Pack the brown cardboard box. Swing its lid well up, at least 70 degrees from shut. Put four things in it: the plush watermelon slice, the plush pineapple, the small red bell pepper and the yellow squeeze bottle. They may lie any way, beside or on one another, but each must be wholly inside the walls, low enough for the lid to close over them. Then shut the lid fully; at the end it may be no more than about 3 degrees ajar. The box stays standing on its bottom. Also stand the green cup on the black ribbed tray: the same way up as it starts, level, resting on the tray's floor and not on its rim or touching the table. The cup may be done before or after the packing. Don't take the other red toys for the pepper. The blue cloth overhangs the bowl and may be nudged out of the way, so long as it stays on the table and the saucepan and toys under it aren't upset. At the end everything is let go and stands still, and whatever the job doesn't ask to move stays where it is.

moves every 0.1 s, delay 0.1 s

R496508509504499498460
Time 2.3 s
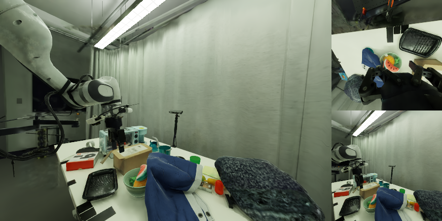C502 R444558384517598495432515572089e388449286

R491516517507498497460
R482532534514496494460
R474546546520495491460
R468556554524495489460
R472553549522496490460
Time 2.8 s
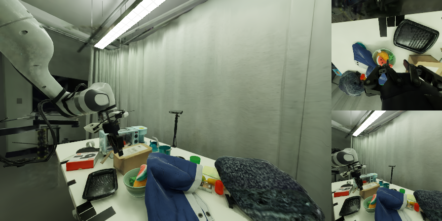C502 R440566395524596511430509571052e390449289

R474546540518497494460
R481535533515498498463
R488522526511499500473
R491517527511500500482
R494510525509500500492
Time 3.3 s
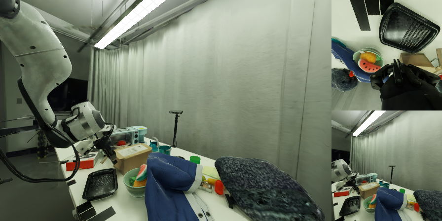C502 R431582406532589531427502568004e400450302

R491514530511500499500
R488519534512499498500
R485527541515499497500
R482533548517500495500
R483530546516500497500
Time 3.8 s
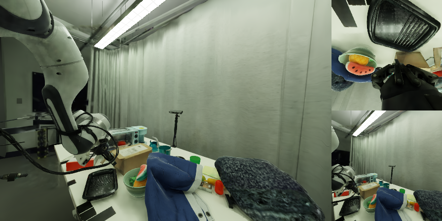C502 R427589414535583544425497566000e410454310

R484524541513500498500
R490514530509500500500
R496505520506501500500
R499499514504501500500
R501496510503500499500
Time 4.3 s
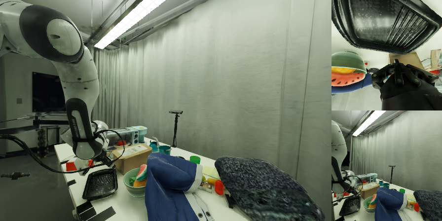C502 R423597423536577553425490565000e419460320

R500495508503500498500
R500496507
R499497506
R499499504
hold
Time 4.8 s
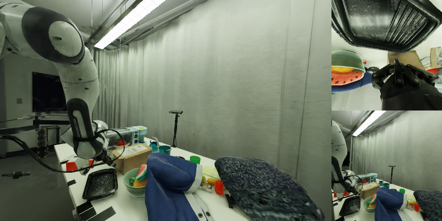C502 R423596425537575555425490565000e419461321

hold
hold
hold
hold
hold
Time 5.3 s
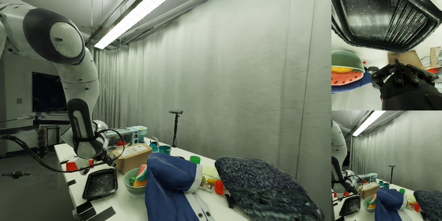C502 R423596426537575555425490565000e419461321

hold
R506503506
R510506512
R514509518499501501500
R516513521
R513504516
R509494510
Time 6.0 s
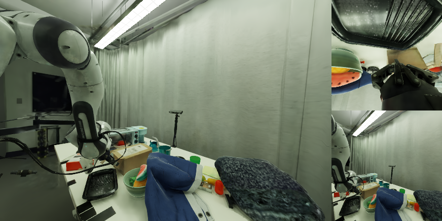C502 R425597430538574555426488566000e422463323

R504481505
R501470501
R497462500498496500500
R495456500498493500500
R493455501498488499500
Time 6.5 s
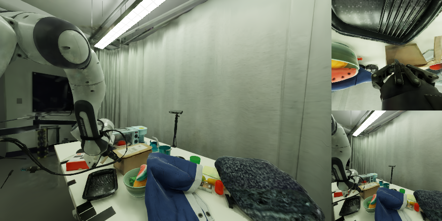C502 R427593434537575555426488566000e422463323

R493456502497485499500
R493461503497483499500
R492465505497482500500
R491469507497481500500
R491471508497481500500
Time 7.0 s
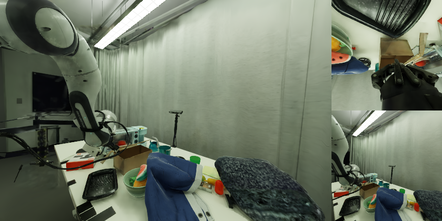C502 R422579438527575560414490550000e417458317

R490473510497481499500
R490474512498481499500
R488476513499481499500
R487477514499480499500
R487479515499480499500
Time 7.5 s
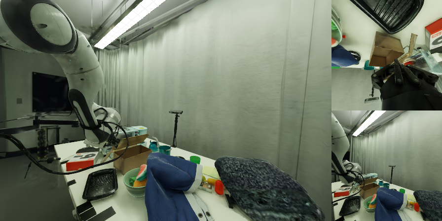C502 R417572442514577562405493530000e418458316

R487481517499480500500
R485486517499480500500
R484490516499479500500
R482494518500481500500
R481497521500483500500
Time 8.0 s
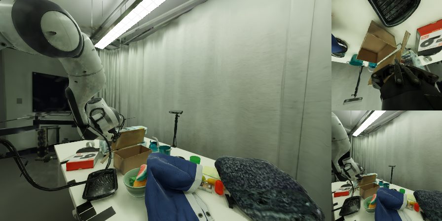C502 R411566449500579562400495507000e422460317

R483499522500488500500
R484499523500493501500
R491498517500497501500
R496498512
R500497508
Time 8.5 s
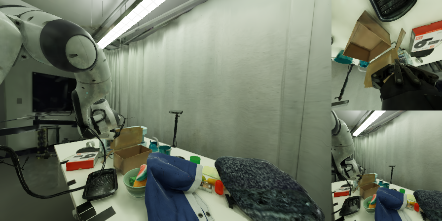C502 R404567454492579561400494495000e429464320

R503496505
R504496504
R504496504
R503497503
R502498502
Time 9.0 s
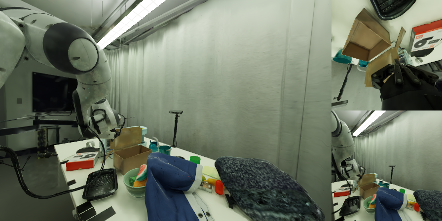C502 R404566456492578561400494494000e430465321

hold
hold
hold
hold
R509498491
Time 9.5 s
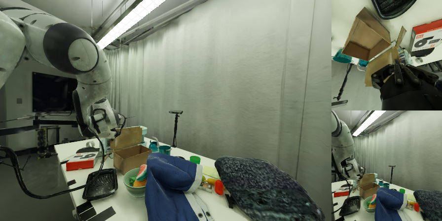C502 R404566456492579561400494494000e430465320

R518496483
R537496472498505500517
R553497461496510500517
R569502456491519500540
R579506455488527500538
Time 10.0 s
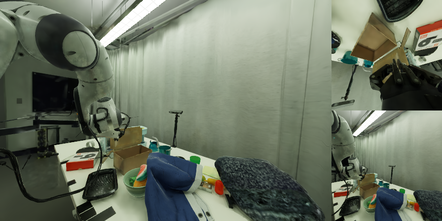C502 R415565452494580560400492501017e432464316

R582508457487532500536
R583508460488535500527
R584507461489537500518
R587506464491539499508
R590504467493540499500
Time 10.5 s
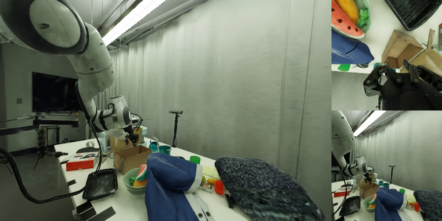C502 R447569439513589545408493539057e430460309

R589503470495540499500
R587503471497539499500
R587504472498539498500
R587506473500539498500
R588508474500539497500
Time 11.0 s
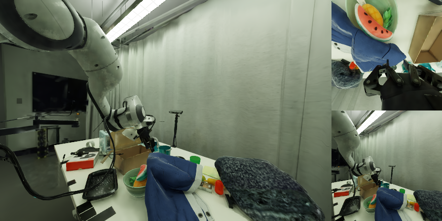C502 R480571427530591527438497578056e430460310

R588512476501538498500
R589515478501537498500
R590517479501536498500
R591519479501535498500
R592520480501534498500
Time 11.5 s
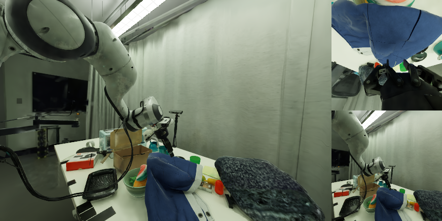C502 R512572416541591510480498598056e437466313

R593520480500534498500
R593521480500534498500
R593521480500533498500
R586530483500529499500
R580539484501526500500
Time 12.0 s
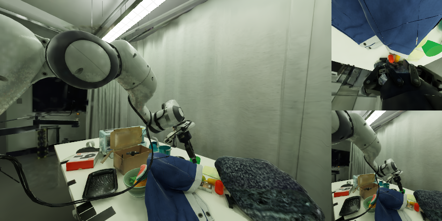C502 R544576405543590492520499598056e449479320

R565550489501519500500
R552557492501513500500
R537552495501508499500
R527543496500506499500
R518527498500504499500
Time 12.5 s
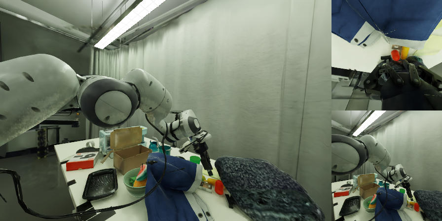C502 R563590401540591485536499593056e458497326

R514515499500503498500
R510508497500503498500
R508507495500503498500
R507508494499503499500
R507509493499503499500
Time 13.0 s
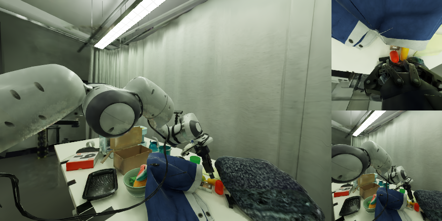C502 R565593402540590486537498593056e460502327

R506509494
R504507496
R502503498
hold
R501498500
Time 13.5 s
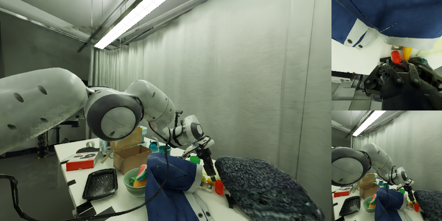C502 R567596400540590484540499592056e460504328

R500498500
hold
hold
hold
hold
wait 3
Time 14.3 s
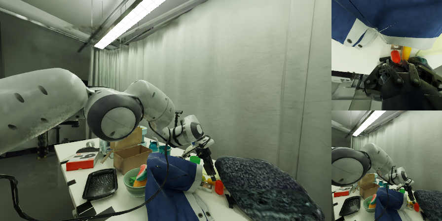C502 R567595401540590484540499592056e460504328

hold
R505507499502499498500
R510515499503497497500
R514523500504497496500
R516530500505496496500
R515530500505497497500
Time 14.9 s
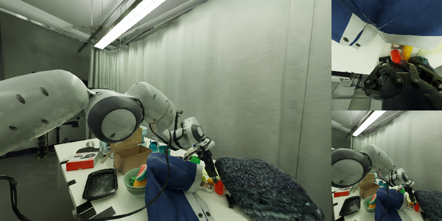C502 R569598400543589485539497592056e461506328

R514527501504498498500
R513521502504498499500
R514517504504498499500
R513511505504498499500
R511507505503498499500
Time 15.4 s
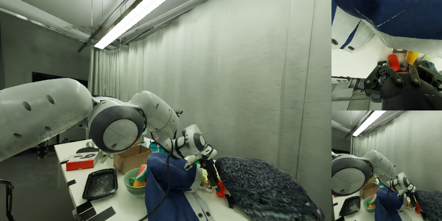C502 R572607398544588486538496592056e462511328

R509503505503498499500
R508501505503498499500
R507500505503498499500
R507501505503498499500
R506502504502498500460
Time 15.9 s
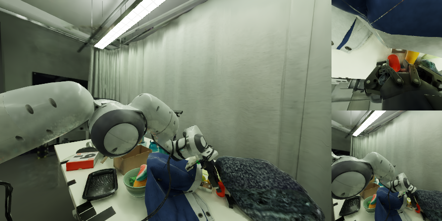C502 R573608399545588487538495592056e463513328

R504502502501498500460
R502502501501498500460
R500501501501499501460
R499500500500499501460
R498501500500500501460
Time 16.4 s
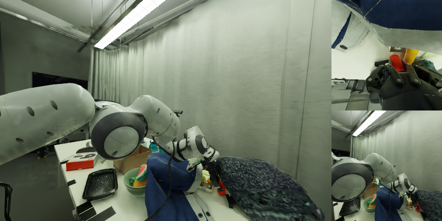C502 R575608400546588489536493593040e463514328

R497501501500500501460
R497500501
R497500501
R497500501
R498501500
R498500500
hold
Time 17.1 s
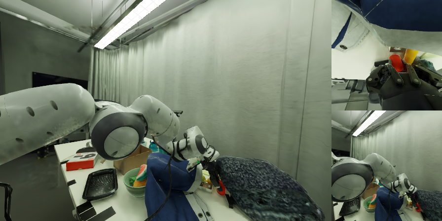C502 R575608400546588489536492593040e463514328

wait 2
R499501498
R499501498
R496491502
R493482505
R487469507
R483456506
R474442502499499501490
R464434497498497501490
R451437499496487504490
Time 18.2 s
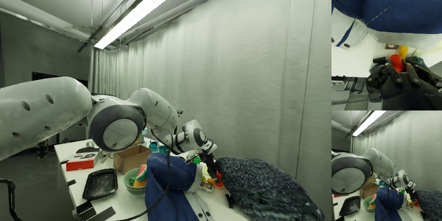C502 R572598405546589492535490593040e462508327

R442444500495478507490
R435457504495468510490
R433466507495462511490
R434473510496458510490
R435477513496456509490
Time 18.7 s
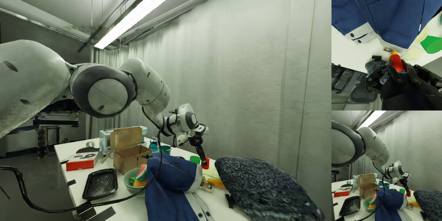C502 R554580412537593503503496600040e456489321

R436480516496455508490
R436481518497454507490
R437483519497454506490
R438484518496454504490
R438487517495454503490
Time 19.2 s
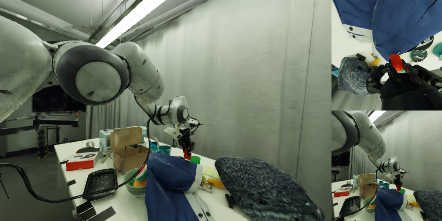C502 R533573422521596517452495588040e455482315

R437489517495455502490
R437491518495455501490
R439493519495455500490
R439496520496455499490
R439499523496455500490
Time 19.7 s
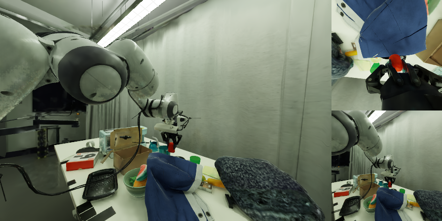C502 R507568434504598521408495539040e453480315

R436504526497454500490
R434507530497454500490
R431510536498455500490
R430512540498455500490
R429515543499456499490
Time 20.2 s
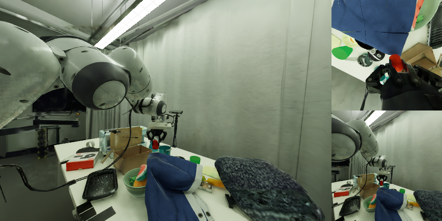C502 R480569445491598517402494480040e452483320

R430518545499457499490
R440520541500463498490
R449520537500469498490
R467517529500478498490
R481513522500485497490
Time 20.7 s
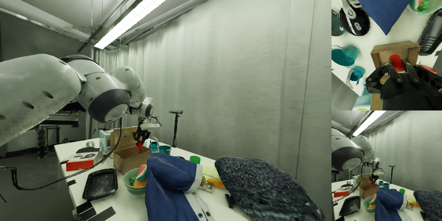C502 R451574458481598510425492435040e448490333

R496508514500492497490
R505505508499496496490
R509502505499499496490
R509501504499500495490
R508502504499500495490
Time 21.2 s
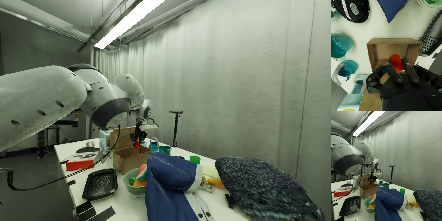C502 R446576462478597509432492427040e447495338

R506502503499500495490
R504502503499501496490
R504502502499501497490
R504502501
R503502500
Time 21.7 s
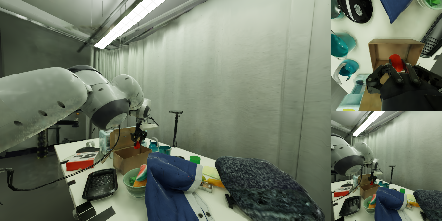C502 R447576463482598508433494426040e446495339

R502501499
hold
hold
hold
hold
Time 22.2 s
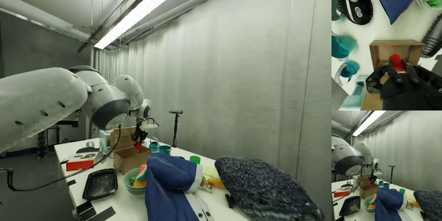C502 R448577463483598508432494427040e446496339

hold
R500511500
R499523500
R498540501
R496553503
R495558505
R494558505
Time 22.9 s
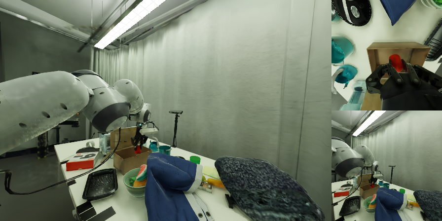C502 R448587462484599506432493427040e446499341

R494550504503500501490
R494542504503500501490
R495531504503500501490
R495524504503501501490
R496514504
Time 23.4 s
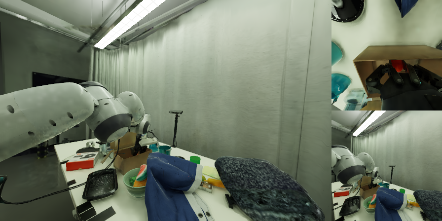C502 R447604463483598506432493427040e447506344

R496508504
R497504503
R497502503
R497502502502500501515
R497503500501500501515
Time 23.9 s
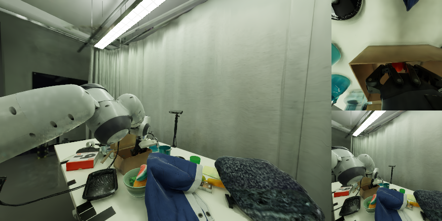C502 R447606464483598507431494428040e447508344

R499502499500500500515
R500501498500500500509
hold
hold
R501499499
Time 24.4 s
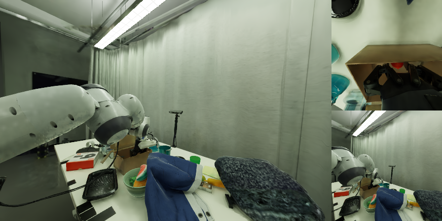C502 R446607464483598508431494428055e447508344

hold
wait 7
R501486498
R503474497
R506450495500501500500
R508432492499502500500
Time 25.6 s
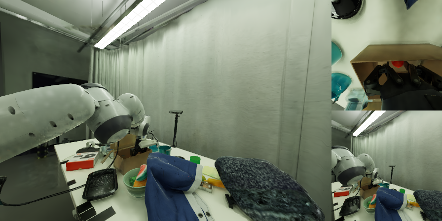C502 R447606464483598509431495428055e447507344

R519430483498512501500
R529435475497521502500
R543454467497532502493
R552470461497539503493
R557482459498543503495
